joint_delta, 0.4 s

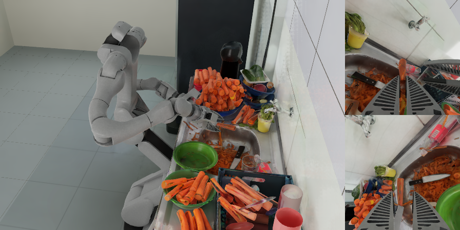R joints -92 -70 1 -134 147 -19 -44, 243 -103 293, 55 55 -63, -16 -67 -73, 50. L joints 120 2 23 -140 -31 28 16, 217 -32 251, 88 -37 -29, -13 -78 60, 14. Base. Camera 288 -1573 1344, -16 81 -56, 98 19 0

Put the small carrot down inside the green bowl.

R501511503501496493491501 L454473521521489517545486 B500500500
